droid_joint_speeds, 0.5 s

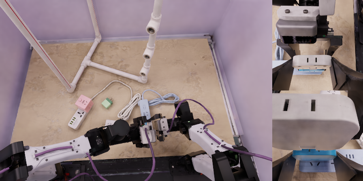R joints 12 72 20 -10 -70 -75, 172 -115 64, -4 95 -30, 96 12 24, 65. L joints -69 86 47 18 9 18, 146 -118 153, 18 -91 -37, -97 -11 -22, 65. Camera -9 -49 909, 41 -2 -91, -5 -100 0

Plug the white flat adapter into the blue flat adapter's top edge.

[0.00, 0.00, 0.00, 0.00, 0.00, 0.00, 0.42, 0.00, 0.02, -0.01, 0.02, -0.01, 0.00, 0.43]
